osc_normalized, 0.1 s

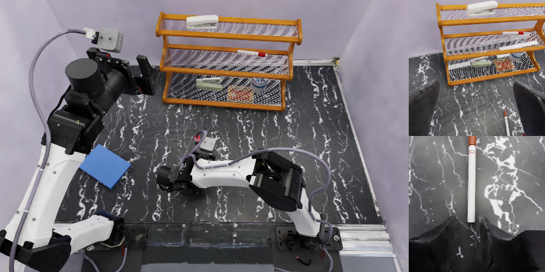R 228 27 45, 77 -23 -59, -29 -96 0, 31. L 324 176 428, 93 -34 -11, -33 -94 12, 92. Camera -189 4 946, 52 2 -86, 1 -100 -2

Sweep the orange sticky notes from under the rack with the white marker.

[0.002, -0.004, 0.000, 0.002, -0.001, -0.003, 0.36, 0.000, 0.000, 0.000, 0.000, 0.000, 0.000, -1.00]
